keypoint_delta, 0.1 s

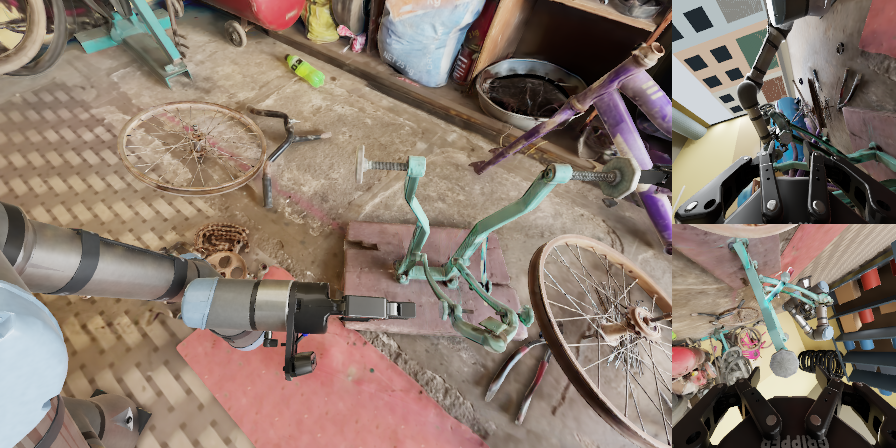R 476 356 309, -100 -1 8, -7 -39 -92, 88. L 100 455 157, 100 0 -5, 1 96 29, 48. Camera 751, -1 82 57, 100 1 0

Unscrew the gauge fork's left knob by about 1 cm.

R500500500 L504501500501500496500500494
